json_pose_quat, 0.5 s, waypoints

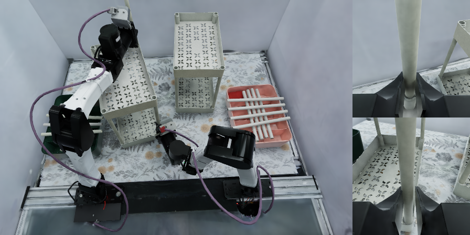R 261 51 128, 92 39 6, 39 -92 0, 15. L 572 132 348, 96 -27 -2, -27 -96 0, 13. Camera -173 -25 929, 49 0 -87, -4 -100 -2
{"right": {"position": [0.261, 0.051, 0.128], "rotation": [0.147, -0.672, -0.135, -0.714], "gripper": 0.015}, "left": {"position": [0.572, 0.132, 0.348], "rotation": [0.093, 0.707, -0.098, 0.694], "gripper": 0.013}}

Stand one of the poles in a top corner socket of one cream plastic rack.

{"right": {"gripper": 0.000}, "left": {"position": [0.571, 0.131, 0.349], "rotation": [0.093, 0.698, -0.098, 0.703], "gripper": 0.034}}
